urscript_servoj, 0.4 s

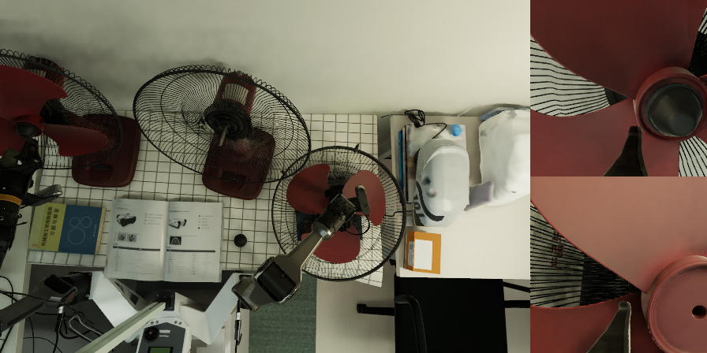R joints -43 107 -82 -4 62 34, 273 -583 120, 5 -16 -99, -97 -24 -1, 79. L joints -27 75 -92 42 54 114, 381 231 454, 92 13 -36, -27 89 -37, 63. Camera 210 -347 1213, 15 0 -99, 2 -100 0
servoj([-0.7434, 1.8660, -1.4299, -0.0785, 1.0758, 0.5958]) # right
rq_move(53) # right
servoj([-0.4795, 1.3130, -1.6081, 0.7365, 0.9502, 1.9847]) # left
rq_move(94) # left

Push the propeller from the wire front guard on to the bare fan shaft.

servoj([-0.7525, 1.8709, -1.4054, -0.0671, 1.0402, 0.5816]) # right
rq_move(52) # right
rq_move(93) # left
